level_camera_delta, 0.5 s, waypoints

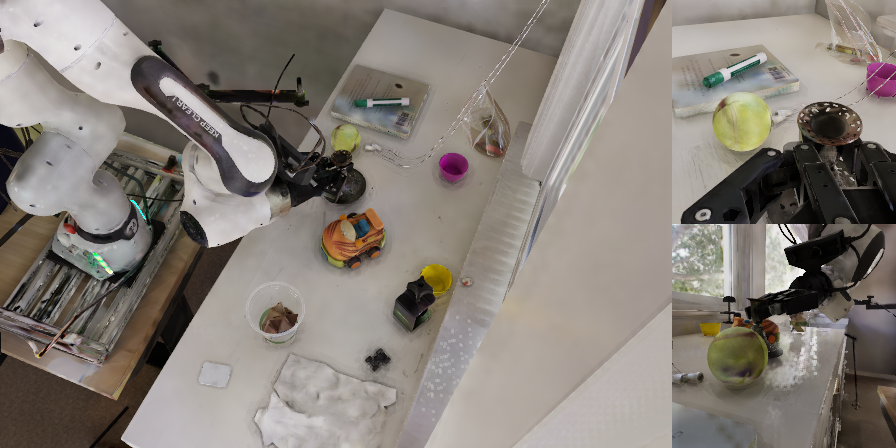R 13 932 722, 71 32 63, 68 -3 -74, 25. Camera 1009, 0 85 53, 100 0 0

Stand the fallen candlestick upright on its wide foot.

R497511498502502504540
